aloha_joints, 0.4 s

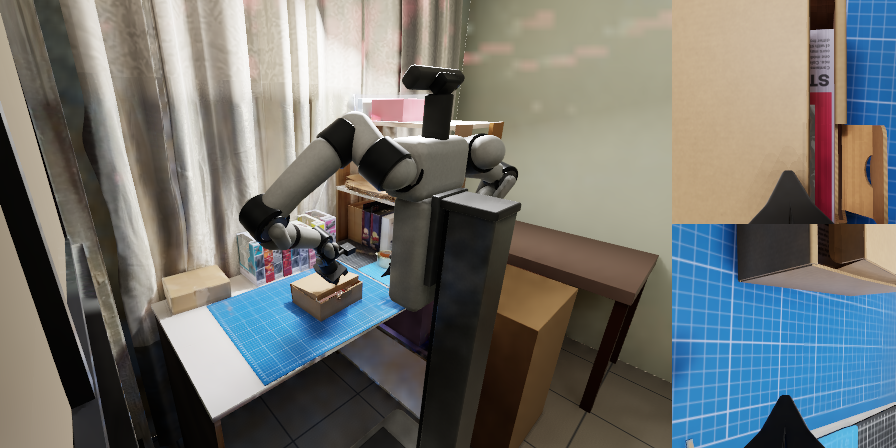R joints 17 84 -46 -130 -36 11 13, 250 -170 88, 63 45 -63, 70 0 71, 0. L joints -32 49 -78 -115 6 32 -14, 306 15 106, 17 -49 -86, -98 -5 -17, 0. Camera -440 664 679, 71 -62 -34, -66 -76 0
[-0.556, 0.858, -1.365, -2.002, 0.107, 0.558, -0.251, 0.00, 0.289, 1.467, -0.806, -2.263, -0.628, 0.198, 0.222, 0.00]

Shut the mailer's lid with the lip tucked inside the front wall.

[-0.507, 0.821, -1.364, -1.931, 0.068, 0.524, -0.229, 0.00, 0.289, 1.467, -0.806, -2.263, -0.628, 0.198, 0.222, 0.00]
